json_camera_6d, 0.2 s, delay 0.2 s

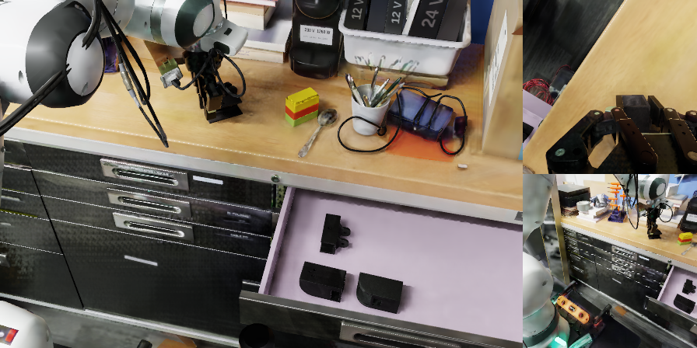R -113 -136 1291, 0 70 71, -39 -66 65, 32. Camera 1197, 0 -70 -71
{"arm": {"position": [-0.113, -0.136, 1.291], "rotation": [-0.921, 0.279, -0.271, -0.389, -0.656, 0.647], "gripper": 0.032}}

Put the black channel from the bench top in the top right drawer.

{"arm": {"position": [-0.097, -0.170, 1.238], "rotation": [-0.903, 0.306, -0.303, -0.430, -0.643, 0.633], "gripper": 0.000}}
